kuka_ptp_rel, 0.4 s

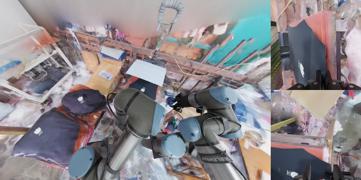R joints -86 -40 -139 -73 95 121, 248 -343 224, 28 10 -96, -86 46 -21, 40. L joints -134 -141 -139 73 106 -275, 346 -163 17, 79 -41 -46, -38 25 -89, 10. Camera 53 5 747, 55 -12 -83, -12 -99 7

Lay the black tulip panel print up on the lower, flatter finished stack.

R: GRIP(39.9)
L: PTP_REL {A1 0.72, A2 20.28, A3 2.07, A4 -38.98, A5 -1.40, A6 -0.63}
L: GRIP(0.0)
